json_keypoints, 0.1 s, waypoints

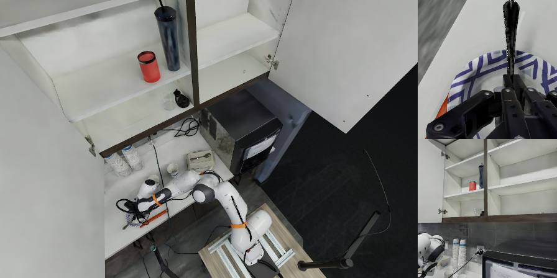R 512 564 48, -17 62 -77, 93 37 8, 7. Camera -36 291 1530, 47 -30 -83, -53 -85 0
{"arm": {"points": [532.5, 490.1, 140.1, 499.1, 559.2, 46.8, 524.2, 569.1, 49.1]}}

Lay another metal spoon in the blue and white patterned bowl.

{"arm": {"points": [534.7, 493.8, 135.8, 494.2, 558.3, 40.1, 538.4, 575.4, 44.8]}}
